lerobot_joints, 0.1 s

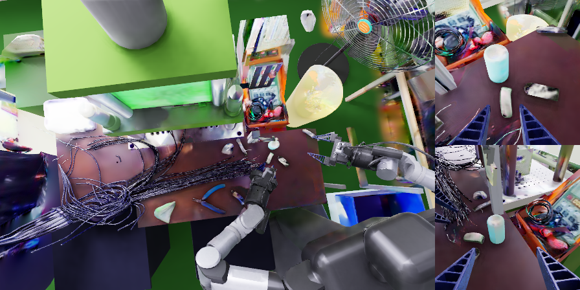R joints 0 -61 27 -124 -75 15 -123, 360 -109 157, 59 72 -35, 77 -64 0, 69. L joints -47 71 -87 -120 -35 23 -7, 352 81 87, 54 -65 -53, -76 -64 0, 35. Camera 407 302 1316, 10 -4 -99, -39 -92 0
{"right_j1.pos": -0.3, "right_j2.pos": -61.0, "right_j3.pos": 27.0, "right_j4.pos": -123.8, "right_j5.pos": -75.2, "right_j6.pos": 15.1, "right_j7.pos": -123.1, "right_grip.pos": 67, "left_j1.pos": -47.1, "left_j2.pos": 70.7, "left_j3.pos": -87.0, "left_j4.pos": -119.8, "left_j5.pos": -35.0, "left_j6.pos": 23.0, "left_j7.pos": -6.9, "left_grip.pos": 34}

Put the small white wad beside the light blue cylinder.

{"done": true}
